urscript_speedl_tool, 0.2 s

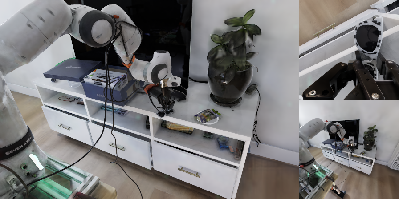R 45 676 935, 3 100 -3, -56 4 83, 28. Camera 700, -4 54 84, 100 7 0

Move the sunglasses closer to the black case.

speedl(in_tool([-0.001, 0.000, -0.004, 0.00, 0.00, 0.00]), a=5)
rq_move(255)
